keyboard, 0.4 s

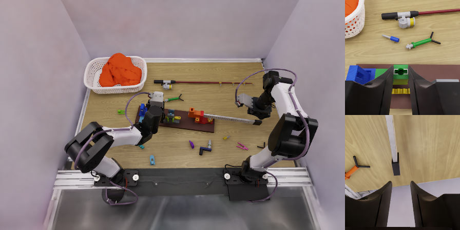R 436 815 462, -5 100 5, 16 -4 99, 30. L -66 823 517, 12 26 96, 99 0 -12, 24. Camera 938, 0 87 49, 100 -1 0

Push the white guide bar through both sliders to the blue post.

R> d4 f10 s1 q1 x1 L> x24
